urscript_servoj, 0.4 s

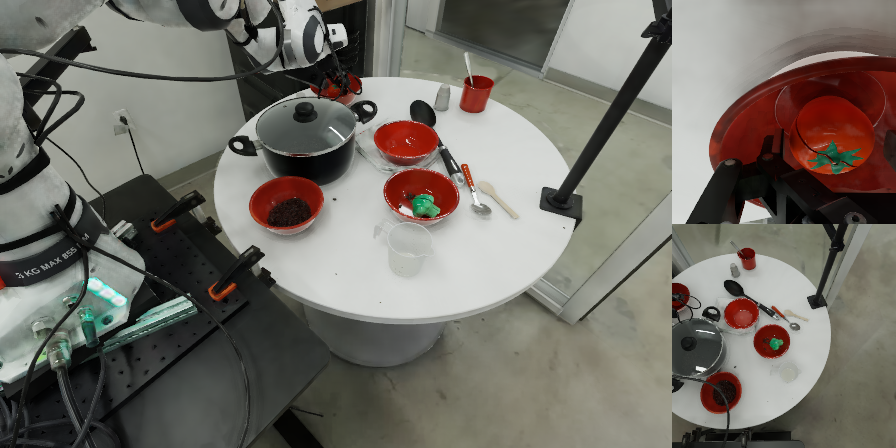R joints 19 80 -1 -55 -16 159 29, 801 271 37, 42 3 -91, -8 100 0, 74. Camera 61 -467 594, 45 47 -75, 69 -72 -4
servoj([0.3351, 1.3880, -0.0141, -0.9587, -0.2787, 2.7695, 0.5044])
rq_move(41)

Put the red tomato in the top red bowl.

servoj([0.3412, 1.2515, -0.0230, -1.1511, -0.2915, 2.8206, 0.5261])
